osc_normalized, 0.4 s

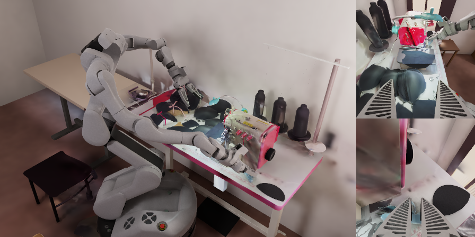R 783 -179 33, 71 23 -66, 43 -89 14, 22. L 430 195 233, 59 -38 -71, -55 -84 0, 104. Camera 530 -1547 1299, -9 82 -56, 99 11 0

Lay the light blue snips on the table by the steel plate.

[-0.004, -0.001, -0.047, 0.000, 0.000, 0.000, 0.64, 0.000, 0.000, 0.000, 0.000, 0.000, 0.000, -0.75]
